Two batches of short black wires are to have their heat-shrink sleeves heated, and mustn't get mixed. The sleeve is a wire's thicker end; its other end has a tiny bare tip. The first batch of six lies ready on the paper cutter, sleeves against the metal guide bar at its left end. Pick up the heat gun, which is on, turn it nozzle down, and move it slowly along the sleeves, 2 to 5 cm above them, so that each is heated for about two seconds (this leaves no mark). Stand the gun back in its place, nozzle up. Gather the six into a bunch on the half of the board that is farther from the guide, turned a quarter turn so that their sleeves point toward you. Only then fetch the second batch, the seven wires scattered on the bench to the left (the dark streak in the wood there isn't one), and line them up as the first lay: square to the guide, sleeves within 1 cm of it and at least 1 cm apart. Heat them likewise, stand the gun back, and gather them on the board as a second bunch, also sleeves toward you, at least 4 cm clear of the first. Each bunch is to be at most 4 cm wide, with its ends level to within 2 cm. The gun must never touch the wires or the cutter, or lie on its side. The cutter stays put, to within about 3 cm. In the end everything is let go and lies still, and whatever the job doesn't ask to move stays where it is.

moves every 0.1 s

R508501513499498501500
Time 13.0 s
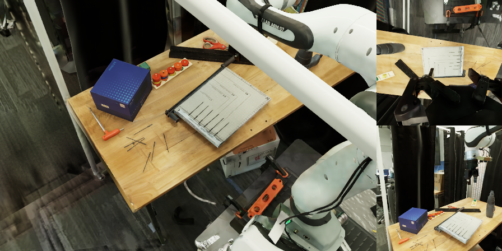C557 R544711453507599493426500433082e598639353

R516502525497496503500
R531503545496494506500
R542503560495492508500
R552504568495492511500
R557504570495491513500
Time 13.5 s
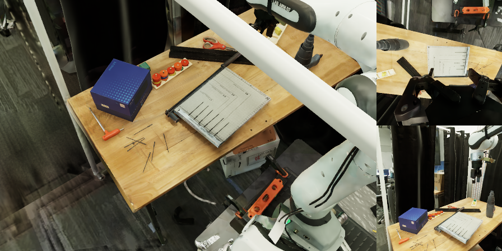C557 R559713468500599489431492428082e596640360

R561505566497491514500
R564505562498491515500
R567506555500492517500
R569507550501492518500
R572509544504493520500
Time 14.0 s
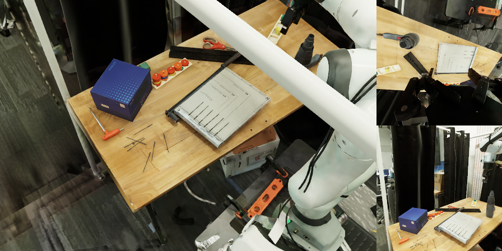C557 R585717488481597488441479422082e594643376

R574511541506493522500
R576516535510494525500
R577519531513494527500
R576527525518495530500
R574533521522496533500
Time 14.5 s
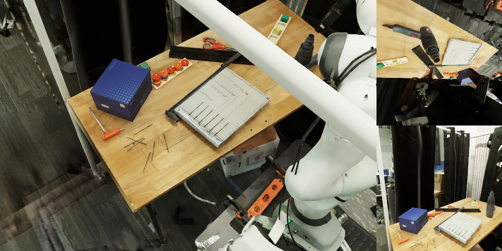C557 R615725497450586500453472416082e600649389

R563541514526497535500
R554546509529498536500
R535551504532500536500
R520553500533501536500
R505548498531501531500
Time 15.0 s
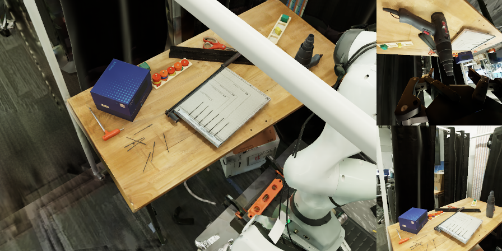C557 R633742498420555523462482409082e613659401

R496541497528502527500
R491530498524502521500
R488520499521502517500
R492507501515501511500
R495497503510501507500
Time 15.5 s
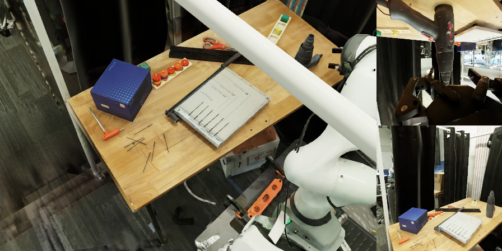C557 R631759495409525535463495407082e623670408

R499491504507501503500
R500488504505501502500
R501488503505501502500
R501488503505501502500
R501490502504501501500
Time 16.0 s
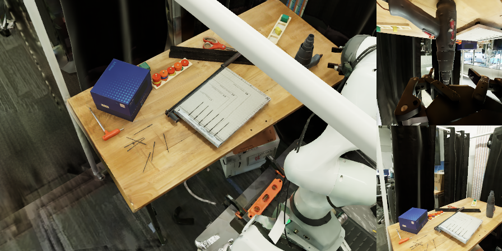C557 R630758496409521536463499407082e624670409

R501492501
R501495500
R499497500
hold
R498502499
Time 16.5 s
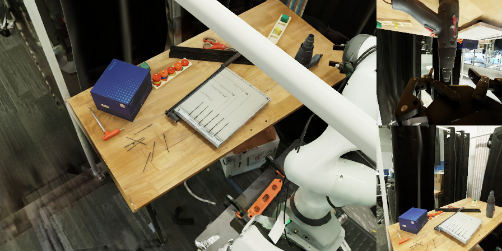C557 R631756496409520537463501407082e624670408

R499502499
R499502499
R500502499
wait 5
R487502508
R473504516
R460505522
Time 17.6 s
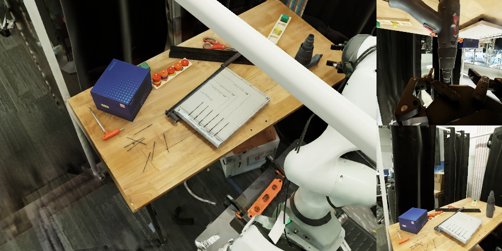C557 R627756498409518537462500407082e623670408

R451505524
R448506523
R449506521
R462519515
R475532510
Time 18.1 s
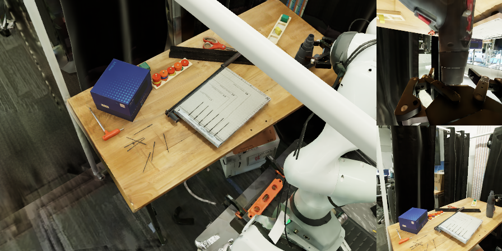C557 R609759506409519536464500407082e616669411

R489539504
R498544502
R501541501
R501536500
R501525502
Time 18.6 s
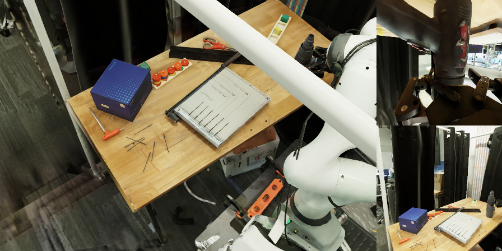C557 R607771504409519537462500407082e616673414

R502515504
R502509505
R502506505
R502506505
R502506505
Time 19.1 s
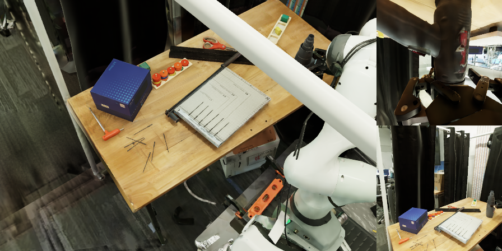C557 R607773504409519537462500407082e617674415

R502505504
R501504503
R501503501
hold
hold
